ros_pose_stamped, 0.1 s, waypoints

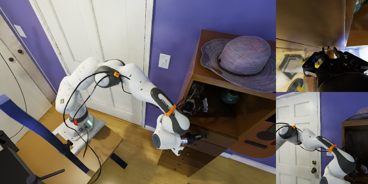R 763 305 -449, 58 69 -43, 49 13 86, 44. Camera 651 -211 404, -37 53 -76, 82 57 0
pose: {position: {x: 0.7633, y: 0.3046, z: -0.4492}, orientation: {x: 0.403, y: 0.744, z: 0.521, w: 0.108}}
gripper: {position: 0.0440}

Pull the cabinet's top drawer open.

pose: {position: {x: 0.7634, y: 0.3044, z: -0.4491}, orientation: {x: 0.404, y: 0.744, z: 0.522, w: 0.101}}
gripper: {position: 0.0398}
